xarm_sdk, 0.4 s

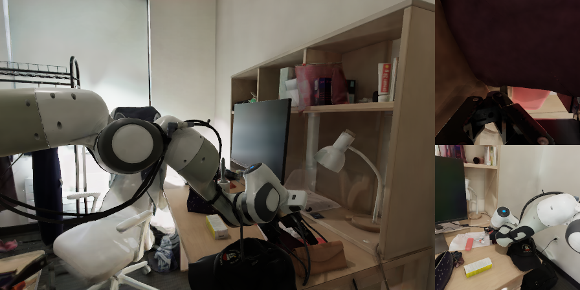R 894 -87 13, 57 -26 -78, 40 91 0, 60. Camera 243 -501 432, 54 83 -12, 84 -54 1
arm.set_servo_cartesian([894.1, -86.9, 12.8, -179.8, 38.8, 156.3])
arm.set_gripper_position(574)

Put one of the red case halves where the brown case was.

arm.set_servo_cartesian([892.1, -86.3, 15.7, -179.7, 37.7, 156.8])
arm.set_gripper_position(194)
